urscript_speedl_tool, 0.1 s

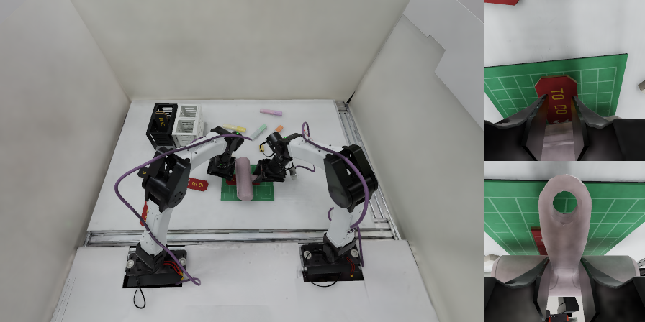R 67 809 414, -33 94 -7, 7 -5 -100, 29. L -51 819 428, -15 99 0, 13 1 99, 25. Camera 852, 0 85 52, 100 0 0

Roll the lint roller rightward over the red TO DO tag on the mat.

speedl(in_tool([0.004, 0.000, -0.002, 0.00, -0.03, 0.00]), a=5) # right
rq_move(255) # right
speedl(in_tool([0.000, 0.000, 0.000, 0.00, 0.00, 0.00]), a=5) # left
rq_move(185) # left
